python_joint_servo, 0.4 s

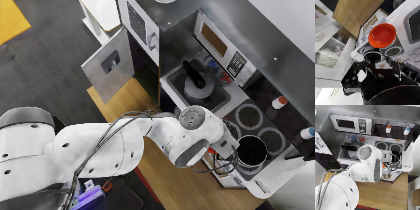R joints -27 15 -8 -123 -31 164 47, 558 -386 129, 30 -41 -86, 81 59 0, 72. Camera 269 -296 1056, 23 21 -95, 67 -74 0
arm.servo_j([-0.476, 0.266, -0.137, -2.142, -0.540, 2.869, 0.814])
arm.gripper.move(0.072)

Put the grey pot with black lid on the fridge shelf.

arm.servo_j([-0.466, 0.332, -0.159, -2.063, -0.556, 2.864, 0.857])
